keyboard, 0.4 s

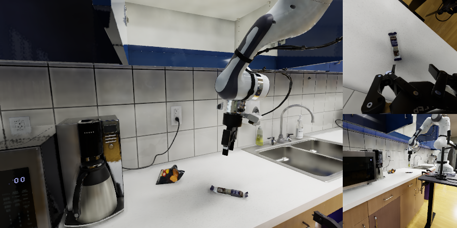R 228 257 666, -12 99 -2, -53 -9 -84, 87. Camera 465, 0 13 99, 100 3 0

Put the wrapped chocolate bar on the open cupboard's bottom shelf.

> d24 f60 w10 i5 q4 j7
